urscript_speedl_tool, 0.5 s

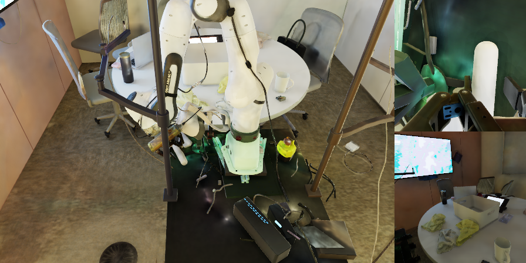R -85 917 936, 50 87 2, -80 47 -37, 45. Camera 955, 0 64 76, 100 0 0

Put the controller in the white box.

speedl(in_tool([-0.002, -0.010, 0.022, 0.00, 0.00, 0.00]), a=5)
rq_move(122)
